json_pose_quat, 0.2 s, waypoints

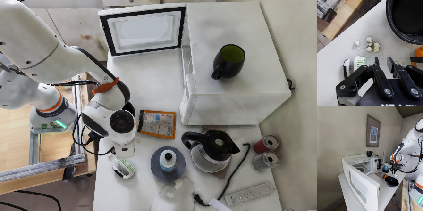R 266 -223 86, -13 14 -98, 76 65 0, 25. Camera 357 -515 960, 11 45 -89, 97 -24 0
{"arm": {"position": [0.266, -0.223, 0.086], "rotation": [0.086, -0.414, -0.905, -0.038], "gripper": 0.025}}

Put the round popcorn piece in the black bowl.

{"arm": {"position": [0.266, -0.225, 0.079], "rotation": [0.094, -0.418, -0.903, -0.041], "gripper": 0.026}}
